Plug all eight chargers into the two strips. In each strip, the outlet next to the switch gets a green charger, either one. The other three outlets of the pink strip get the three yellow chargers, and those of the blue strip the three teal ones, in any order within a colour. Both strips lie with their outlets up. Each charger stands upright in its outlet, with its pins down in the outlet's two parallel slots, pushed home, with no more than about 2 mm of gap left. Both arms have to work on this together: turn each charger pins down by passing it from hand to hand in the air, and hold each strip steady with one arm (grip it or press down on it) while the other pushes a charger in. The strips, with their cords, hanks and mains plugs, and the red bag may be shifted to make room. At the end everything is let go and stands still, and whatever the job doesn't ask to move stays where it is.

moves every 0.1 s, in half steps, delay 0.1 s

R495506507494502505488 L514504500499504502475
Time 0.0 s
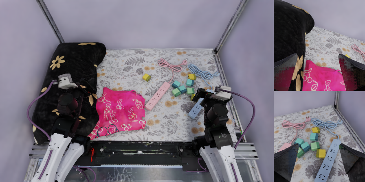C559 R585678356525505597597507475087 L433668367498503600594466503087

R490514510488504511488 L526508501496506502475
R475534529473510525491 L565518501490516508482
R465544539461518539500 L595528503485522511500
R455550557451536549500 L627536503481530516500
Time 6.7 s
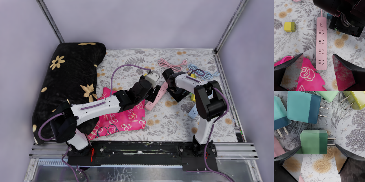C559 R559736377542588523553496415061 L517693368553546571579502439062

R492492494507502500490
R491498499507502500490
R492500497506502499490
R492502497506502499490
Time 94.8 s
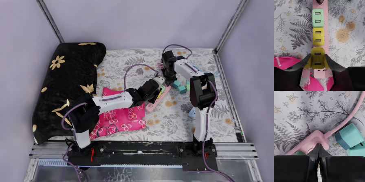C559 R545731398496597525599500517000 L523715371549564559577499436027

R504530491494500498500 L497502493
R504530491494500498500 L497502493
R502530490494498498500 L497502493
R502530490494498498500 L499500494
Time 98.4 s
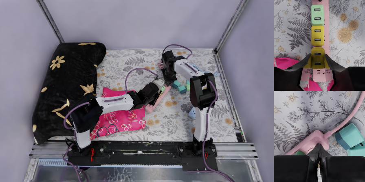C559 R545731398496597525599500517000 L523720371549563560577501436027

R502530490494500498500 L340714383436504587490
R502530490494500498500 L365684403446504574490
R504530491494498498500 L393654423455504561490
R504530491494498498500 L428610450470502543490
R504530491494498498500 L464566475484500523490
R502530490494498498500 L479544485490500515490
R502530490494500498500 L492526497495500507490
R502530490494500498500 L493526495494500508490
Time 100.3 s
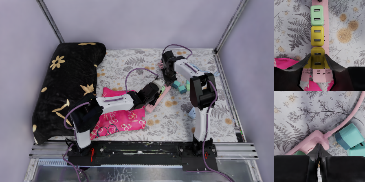C559 R545731398496597525599500517000 L523720371549563560577501436027

R502530490494500498500 L487536491490500510490
R502530490494500498500 L482544487489500512490
R502530490494500498500 L469566478483500520490
R504530491494498498500 L456586469478500528490
R504530491494498498500 L432618450469502541490
R502530490494498498500 L408648433461502553490
R502530490494498498500 L375678410450502568490
R502530490494500498500 L342702387438502581490
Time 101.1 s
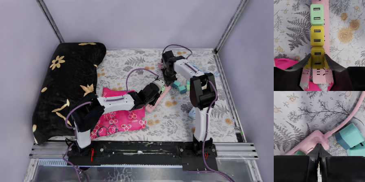C559 R545731398495597525599500517000 L523721371548564560577501437027

R504530491494500498500 L312724364428504596490
R504530491494500498500 L281748342419504609490
R504530491494498498500 L279738341419504609490
R502530490494498498500 L276734339417504608490
R502530490494498498500 L317696367433504589490
R502530490494498498500 L359660399446502570490
R502530490494498498500 L410604437466502545490
R502530490494500498500 L459554471483500520490
R502530490494500498500 L474542484489500512490
R502530490494500498500 L491518496496498502490
R502530490494498498500 L489520495495498504490
R504530491494498498500 L489522495494498505490
R504530491494498498500 L489522495494500505490
R504530491494500498500 L489522495494500505490
R501530491494498498500 L490522493494500505490
R501530491494498498500 L490522493494500505490
R502530490494498498500 L489522495494500505490
R502530490494500498500 L490522493494500505490
R503528492 L490520493495500504536
R503526492 L492518494495500504536
R502516494496500499500 L493512495496500502533
R501508496498500499500 L497496498
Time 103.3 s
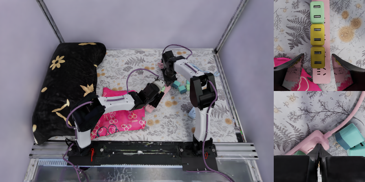C559 R545731398495597525599500517000 L523723371547566559577502437061

R501488498 L500472497502500497500
R503468500 L501454496503500495500
R527448504497508500500 L493428485505500493500
R549430510497516500500 L487402476506500492500
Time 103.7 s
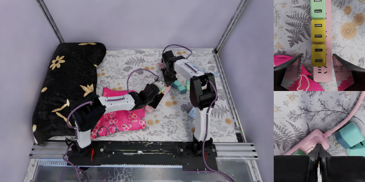C559 R545729398496597524599500517000 L521725369545568558577503436061

R594430519496532502540 L478376462508500489500
R630436520494544501540 L469364454509500487500
R655446518490554500540 L467384457506498487500
R664454517487558501540 L466416462503496492500
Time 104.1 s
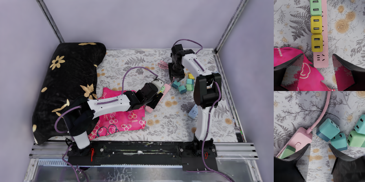C559 R566719404500597524600501494048 L518708363549564559576502435061

R646476514484552501537 L471456475
R629496507483548500524 L479480485
R589520494484534501500 L486486492
R557530491487524501500 L490480498502496494500
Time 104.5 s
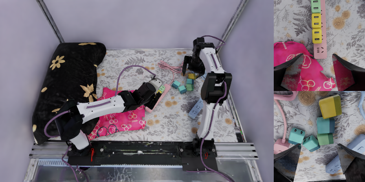C559 R585718407504598519596501471078 L516706361547566558576503435061

R526526491493512500500 L494478498503496492500
R509522494496506499500 L496478499503498492500
R503518495 L497480500503498495500
R503516495 L500488500
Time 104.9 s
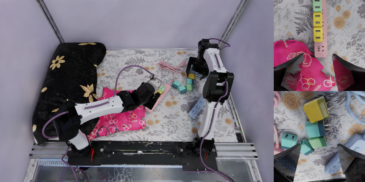C559 R588721406504599516594501467078 L515704360548564560577502436061

R501510498
R502510497
R502510497
R502510497
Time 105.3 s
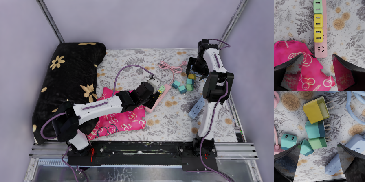C559 R588721406504599517594501467078 L515703360548564560577502436061

R502508497
R502506497
R502506497
R502504497
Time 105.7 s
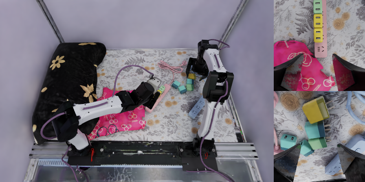C559 R588722406505599516594501466078 L515703360548564560577502436061

hold
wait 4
R499504502500494500500
R497510500500490500500
R497528498500482500500
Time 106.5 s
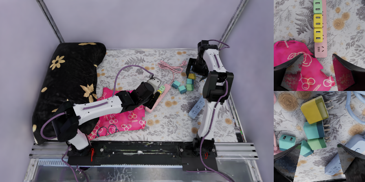C559 R588723406505599516594500466078 L515703360548564560577502436061

R493544495498472499500
R492554497500470500500
R491556506504470501500
R489552512506478502500
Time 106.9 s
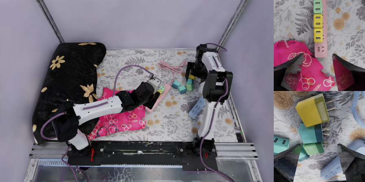C559 R589731403505599513597498475078 L515703360548564560577502436061

R490548515506484502500
R489534516508488503500
R487524515505490503500
R488512511505490503500
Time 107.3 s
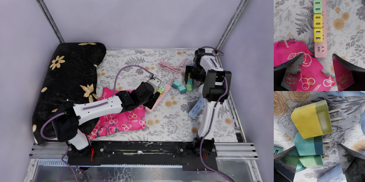C559 R589738404505599514598498478078 L515703360548564560577502436061

R485506511505492503500
R486506510505492503500
R486506510505492503500
R486506510505494503500
